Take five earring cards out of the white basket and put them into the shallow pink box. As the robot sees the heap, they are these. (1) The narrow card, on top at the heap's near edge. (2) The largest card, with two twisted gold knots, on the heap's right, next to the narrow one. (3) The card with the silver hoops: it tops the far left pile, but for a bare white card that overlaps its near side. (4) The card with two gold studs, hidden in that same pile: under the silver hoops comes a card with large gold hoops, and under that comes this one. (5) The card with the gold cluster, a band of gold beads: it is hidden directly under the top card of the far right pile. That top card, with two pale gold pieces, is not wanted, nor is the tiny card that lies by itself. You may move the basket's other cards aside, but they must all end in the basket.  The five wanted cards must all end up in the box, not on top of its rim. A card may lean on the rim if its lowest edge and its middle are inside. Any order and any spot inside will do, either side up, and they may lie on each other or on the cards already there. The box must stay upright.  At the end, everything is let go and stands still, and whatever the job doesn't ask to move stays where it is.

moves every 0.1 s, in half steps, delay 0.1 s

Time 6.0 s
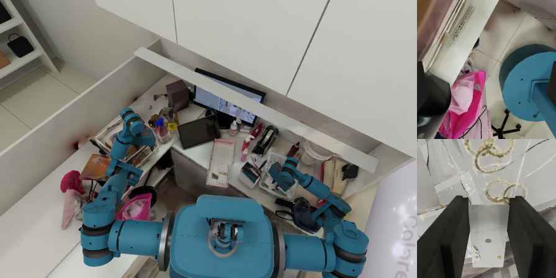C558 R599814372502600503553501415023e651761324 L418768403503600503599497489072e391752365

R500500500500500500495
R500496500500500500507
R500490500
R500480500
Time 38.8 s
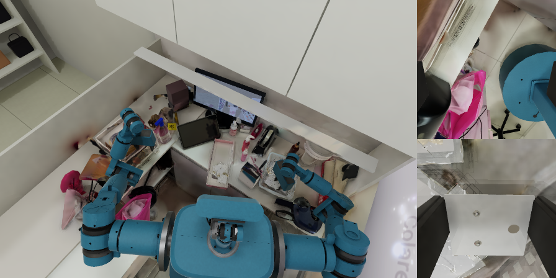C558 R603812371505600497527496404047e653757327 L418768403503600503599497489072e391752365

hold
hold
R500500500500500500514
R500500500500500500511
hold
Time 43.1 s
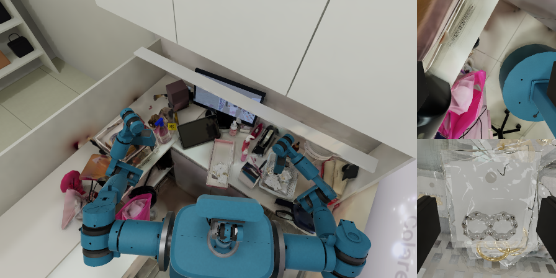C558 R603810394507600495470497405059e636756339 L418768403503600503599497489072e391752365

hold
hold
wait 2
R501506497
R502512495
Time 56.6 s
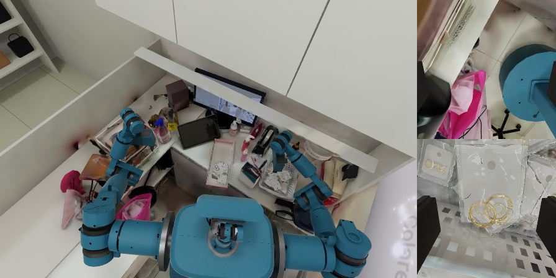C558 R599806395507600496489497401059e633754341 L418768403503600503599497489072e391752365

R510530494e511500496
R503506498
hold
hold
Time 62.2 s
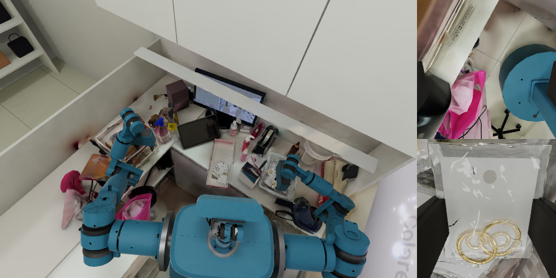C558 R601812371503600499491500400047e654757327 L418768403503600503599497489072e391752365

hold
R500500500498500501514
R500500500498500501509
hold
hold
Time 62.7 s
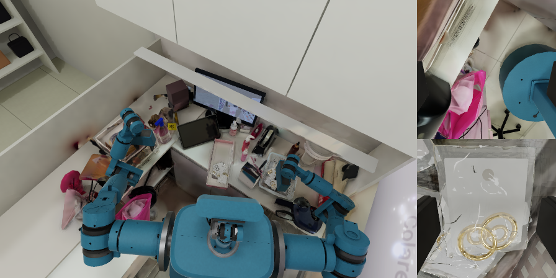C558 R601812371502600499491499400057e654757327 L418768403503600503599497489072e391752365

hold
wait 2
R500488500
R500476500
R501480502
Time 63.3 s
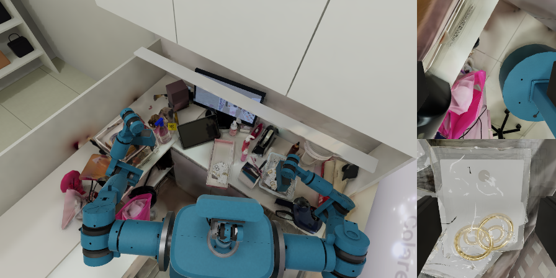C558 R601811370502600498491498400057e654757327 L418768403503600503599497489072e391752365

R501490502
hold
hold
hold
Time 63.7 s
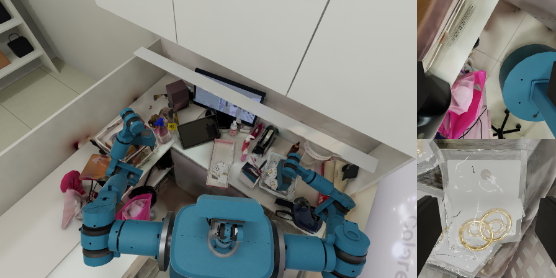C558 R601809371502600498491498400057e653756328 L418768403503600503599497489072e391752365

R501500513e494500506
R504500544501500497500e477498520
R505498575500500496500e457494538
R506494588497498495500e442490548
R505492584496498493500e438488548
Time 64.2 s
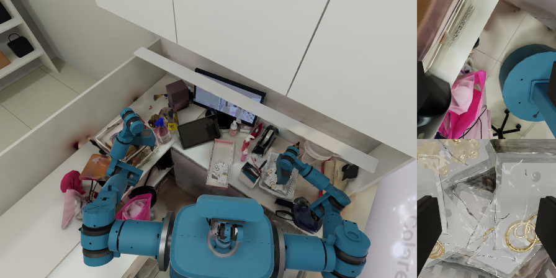C558 R603809384505600497492497400057e647755333 L418768403503600503599497489072e391752365

R502494565495500496500e444488540
R499496539496500497500e463492525
R499498514e485496510
hold
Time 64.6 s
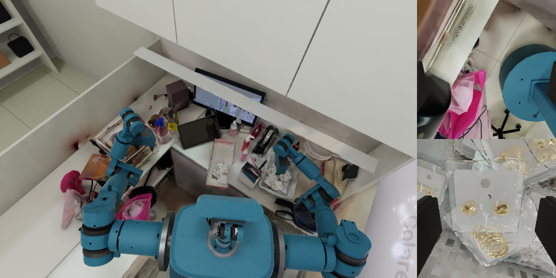C558 R603808393508600494492495400057e639753339 L418768403503600503599497489072e391752365

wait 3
R500504500
R500506500498500501500
R500506500
R503506501497500502500
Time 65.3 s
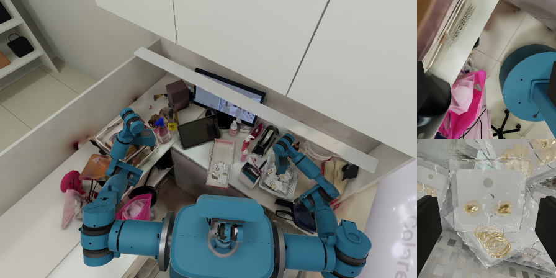C558 R604808393508599494492495400057e638753340 L418768403503600503599497489072e391752365

R502506499
R500506500e490512494
R500506500e490514494
R497506499499500503500
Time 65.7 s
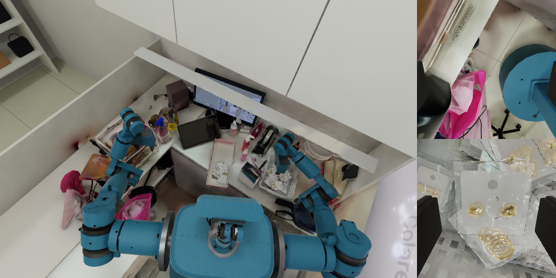C558 R604809394507600493492494401057e637754340 L418768403503600503599497489072e391752365

R500504500
R500504500
R500506500498500501500
R500506500
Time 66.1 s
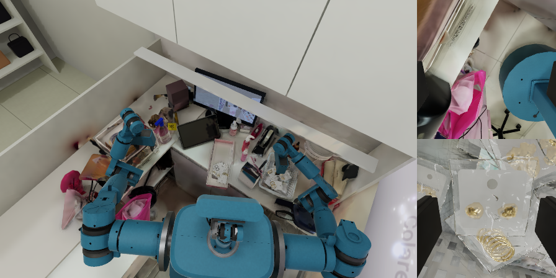C558 R604810394506600493492493401057e637754339 L418768403503600503599497489072e391752365

R500504500498500501500
R502504499
R502504499498502501500e489512497
R500504500e486512496
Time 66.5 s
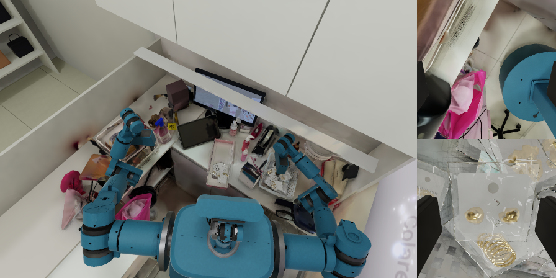C558 R604811394505599491492492401057e637755339 L418768403503600503599497489072e391752365

R496502500
hold
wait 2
R501506497499498503500
R502510495498498505500
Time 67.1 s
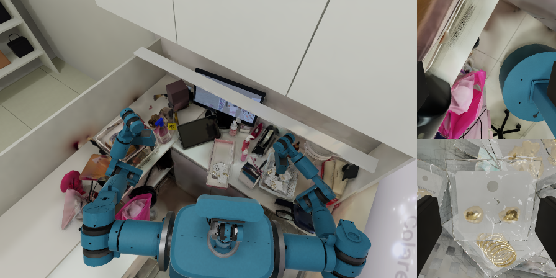C558 R604812394505599491492491401057e635756339 L418768403503600503599497489072e391752365

R502508495
R502508499
R500510500
R499506498
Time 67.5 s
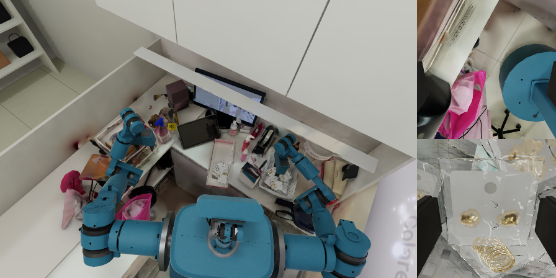C558 R603814393502599490493490401057e636757338 L418768403503600503599497489072e391752365

hold
hold
R500500500500500500495
R500500500500500500495
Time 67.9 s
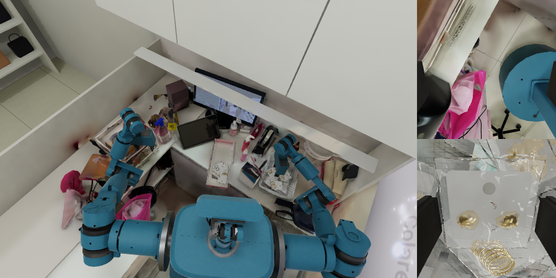C558 R603814393502599490492490401056e636757337 L418768403503600503599497489072e391752365

R500500500500500500493
R500500500500500500493
R500500500500500500493
R500500500500500500493
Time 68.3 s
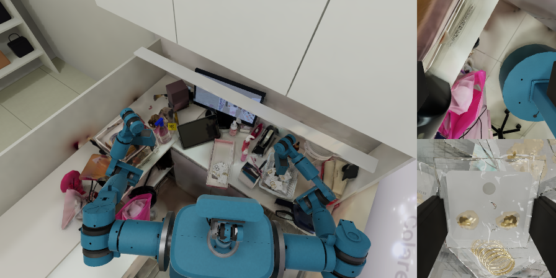C558 R603814393502599490492490401048e636757337 L418768403503600503599497489072e391752365

R500500500500500500493
R500500500500500500493
R500500500500500500493
R500500500500500500495
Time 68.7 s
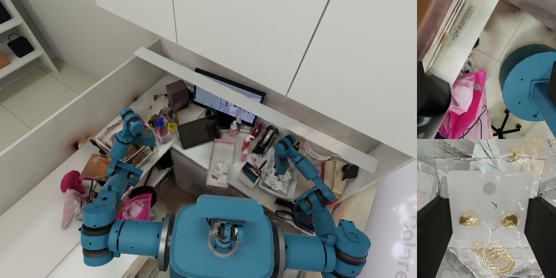C558 R603814393502599490492490401043e636757337 L418768403503600503599497489072e391752365

R500500500500500500495
R501494502500500500507
R501490502
R498482501
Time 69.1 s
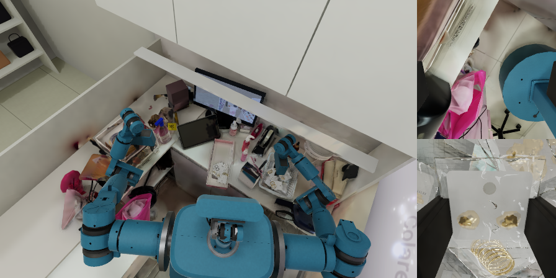C558 R604814393503599490492490401043e636757338 L418768403503600503599497489072e391752365

R500474500e493500504
R500478500e492502502
R497490499
hold
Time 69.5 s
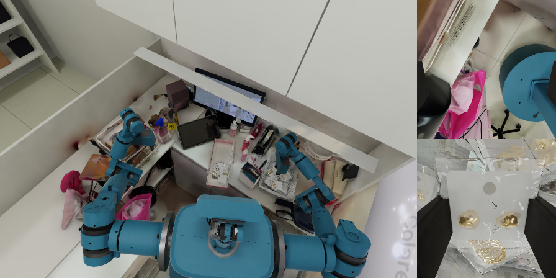C558 R604810392503599489492489401043e635757338 L418768403503600503599497489072e391752365

hold
hold
R494490501e499498503
R477460499505498504500e499492507
R458420494508496510500e501484513
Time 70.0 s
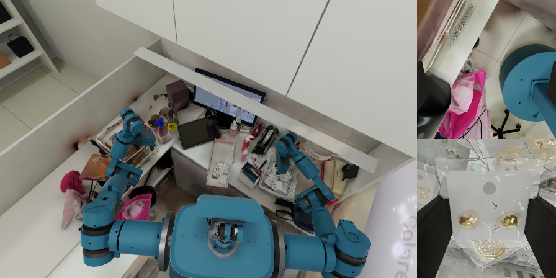C558 R602806392502600491493491401043e635756339 L418768403503600503599497489072e391752365

R449390487511492512500e500476521
R449370478516488512500e499470523
R458362466518486508500e498466526
R470364459522484506500e497462527
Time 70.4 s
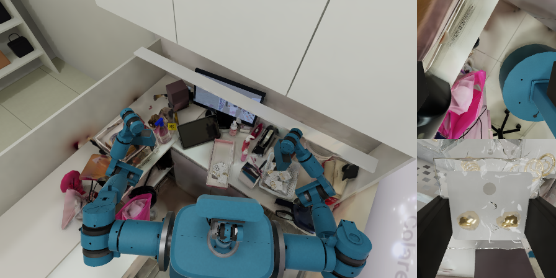C558 R592780387494600500500500400043e635750343 L418768403503600503599497489072e391752365

R486376458523484503500e498464526
R499394457523486501500e497466523
R506416462524490498500e497470520
R508440473519492497500e499476514
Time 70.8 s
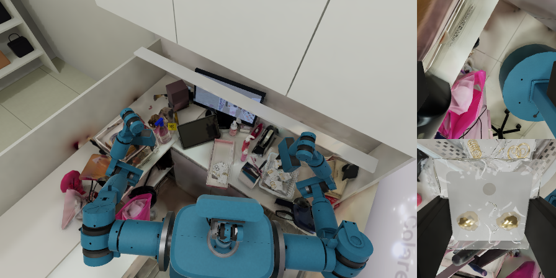C558 R591759379493599514509515402043e634744348 L418768403503600503599497489072e391752365

R506466485511494499500e499484510
R502486495e499496503
hold
hold
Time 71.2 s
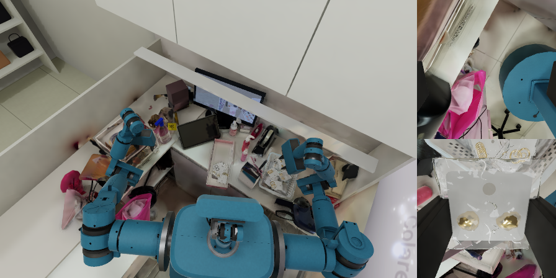C558 R592753376493598521512522403043e634741350 L418768403503600503599497489072e391752365

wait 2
R485502506e490500503
R441506526498496505500e463502511
R385512548497490511500e426502518
R342520562498486513500e397500521
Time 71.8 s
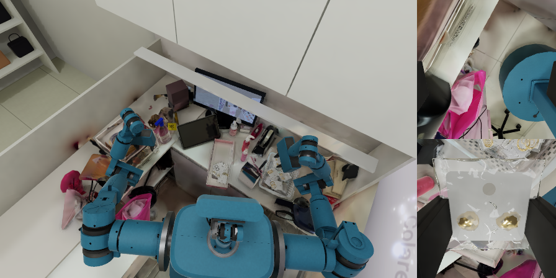C558 R583754380489597520514522403043e628741351 L418768403503600503599497489072e391752365

R319526569500486512500e377498518
R310528566504486507500e367494512
R317528558510484501500e369490504
R343526546512484498500e383488496
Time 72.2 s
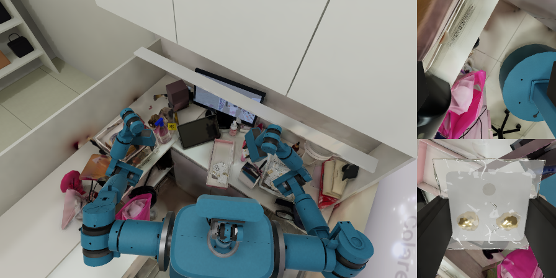C558 R540760396480596522524526406043e601740354 L418768403503600503599497489072e391752365

R381520532510488497500e408490491
R429510517506492499500e443492493
R472504504e480496497
R494502501
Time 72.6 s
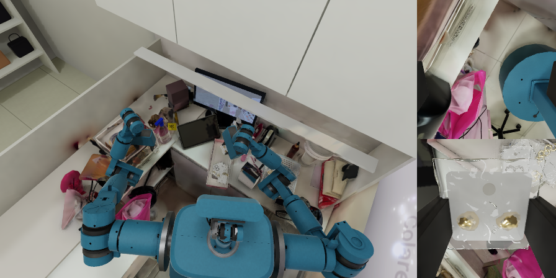C558 R523762400480595525530531410043e587739353 L418768403503600503599497489072e391752365

hold
hold
hold
R494516497498498497500e496498500
R475556491491492491500e489498497
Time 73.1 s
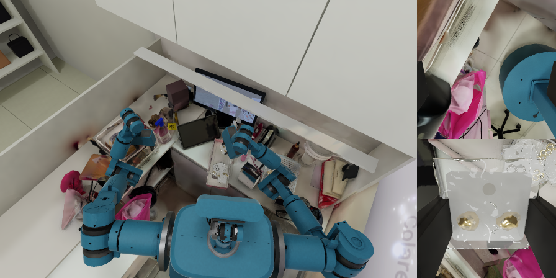C558 R523763401480595525530530410043e586739353 L418768403503600503599497489072e391752365

R460608486483486486500e481500495
R460648481479486482500e475502491
R474668482479490482500e472502490
R494664490481494483500e471504489
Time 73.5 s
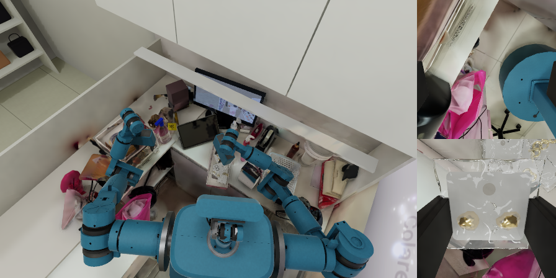C558 R515787398488599512541516410043e583738352 L418768403503600503599497489072e391752365

R511646499485500485500e471504489
R518610504492504490500e479504491
R517564506499502494500e490504494
R509524504e494500497
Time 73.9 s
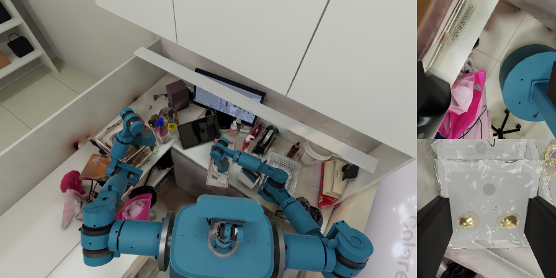C558 R516814398496600503542505409043e578739350 L418768403503600503599497489072e391752365

R503504501
hold
hold
hold
R498500501500500500514
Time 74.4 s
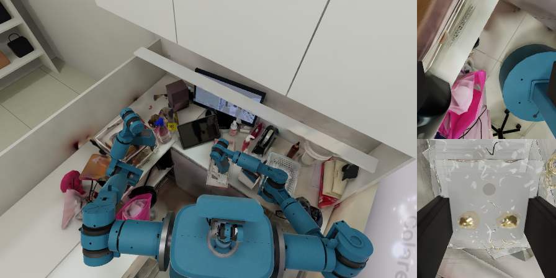C558 R517816398497600503542504409043e578739350 L418768403503600503599497489072e391752365

R500500500500500500513
R500500500500500500505
hold
hold
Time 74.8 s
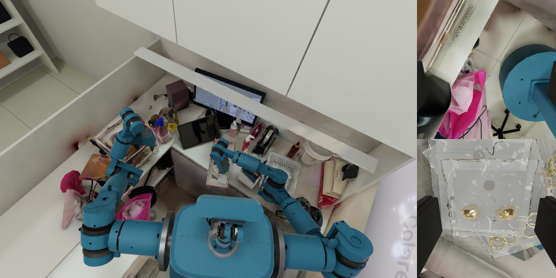C558 R517816398497600503542504409057e578739350 L418768403503600503599497489072e391752365

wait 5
R498490497e501498502
R492460490500498504500e512498505
R489420488502496508500e526498510
R494384494507498512500e535496513
R505360502513500516500e542496513
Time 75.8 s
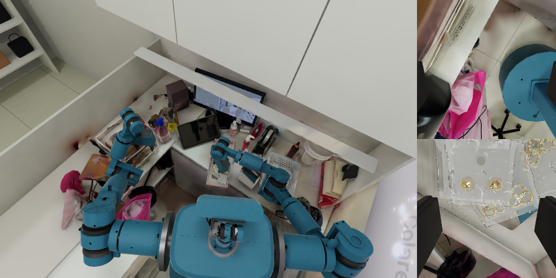C558 R515805395493600504544506410057e581739351 L418768403503600503599497489072e391752365

R522354506516502516500e543496515
R534362511518506515500e539494513
R535388510517508514500e530496509
R524432507509504509500e518498504
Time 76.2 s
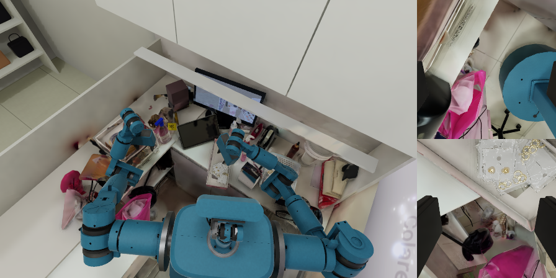C558 R521776397483597516540521411057e589739353 L418768403503600503599497489072e391752365

R509474504e505498502
R501494502
hold
hold
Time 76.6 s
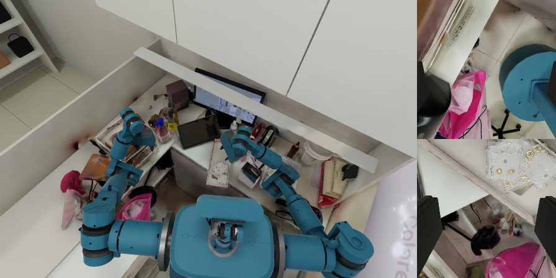C558 R523770397481596519538525411057e592739354 L418768403503600503599497489072e391752365

hold
R517496497e512502500
R557484487496502500500e539506504
R607468475491504500500e572508506
R650456465493504499500e599508502
R678452458495504496500e614508496
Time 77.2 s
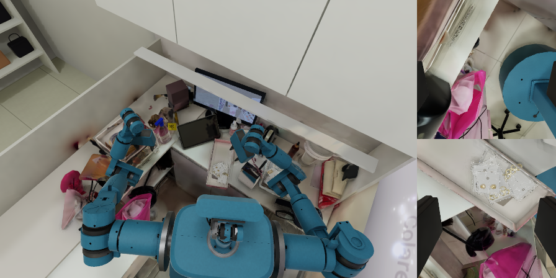C558 R539765393482597515537521410057e602740354 L418768403503600503599497489072e391752365

R687452453499504494500e616506490
R675456453505506493500e608504484
R642468460507504492500e584502483
R588482474503502494500e551500488
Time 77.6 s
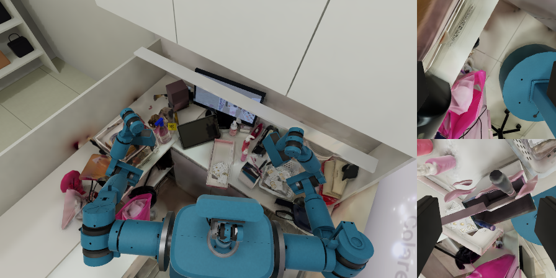C558 R580755382488598516535520409056e624741352 L418768403503600503599497489072e391752365

R534492490e520498496
R504498500
hold
hold
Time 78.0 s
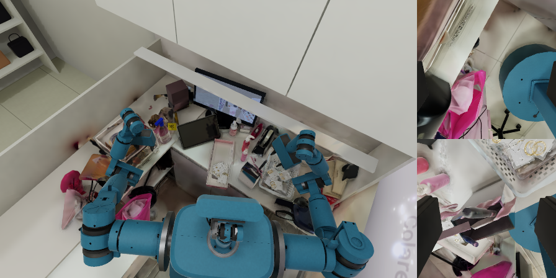C558 R584754381489598517535519409056e630742351 L418768403503600503599497489072e391752365

hold
R507520505497502499500e509512491
R530568520490504499500e527536471
R563630531483506494500e550562445
R600676527480506488500e563574424
R626694512479506482500e564572414
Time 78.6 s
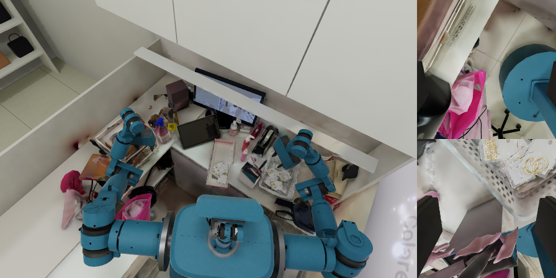C558 R593772387492599510534512407056e636749344 L418768403503600503599497489072e391752365

R627672494482504480500e553556422
R590612484490500485500e534534447
R538546490494500494500e513514479
R507510496
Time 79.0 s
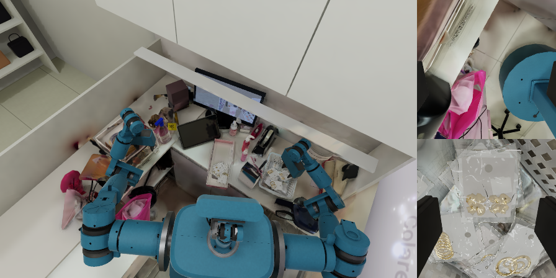C558 R615802386504600499533498406056e646760330 L418768403503600503599497489072e391752365

hold
hold
hold
R501518502e510498494
R501550502503500501500e528496484
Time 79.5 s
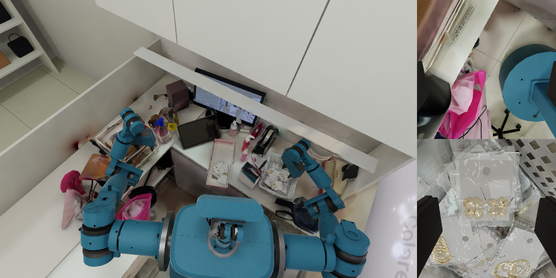C558 R614803386503600499534498406056e646760330 L418768403503600503599497489072e391752365

R506554499e533494482
R506528494e517496490
R503506498
hold
